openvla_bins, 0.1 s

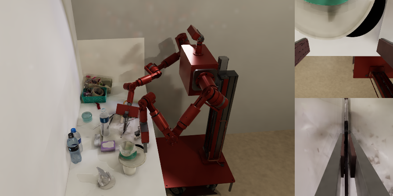R -158 218 1883, -17 99 -1, -96 -16 25, 4. L -17 278 1587, 3 82 57, -11 -56 82, 94. Camera 1260, 0 -83 -56

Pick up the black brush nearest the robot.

129 123 127 128 128 127 0 128 126 132 128 131 130 255
